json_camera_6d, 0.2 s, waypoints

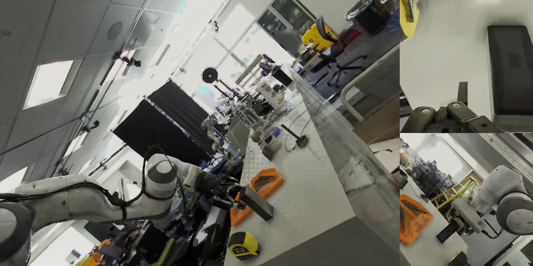R 150 217 758, 93 33 -18, 31 -41 86, 72. Camera 408, -75 -66 -7
{"arm": {"position": [0.150, 0.217, 0.758], "rotation": [-0.208, 0.850, 0.484, 0.314, -0.411, 0.856], "gripper": 0.072}}

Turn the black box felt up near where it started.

{"arm": {"position": [0.155, 0.211, 0.763], "rotation": [-0.423, 0.753, 0.503, 0.282, -0.418, 0.864], "gripper": 0.072}}
